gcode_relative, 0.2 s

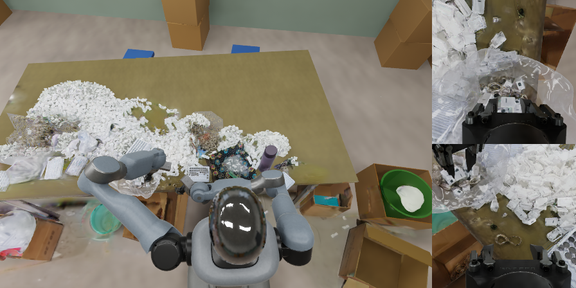R 403 266 31, 44 47 -76, 72 -69 -2, 62. L 438 461 65, 3 44 -90, -100 5 0, 38. Camera -86 41 1325, 50 0 -86, -4 -100 -2

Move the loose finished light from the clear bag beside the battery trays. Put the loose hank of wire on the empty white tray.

T1 G91 G1 X1.5 Y4.7 Z-3.0 A0.0 B0.0 C0.0 S61.3
T2 G91 G1 X0.4 Y0.3 Z-1.9 A0.3 B0.1 C-0.3 S37.8
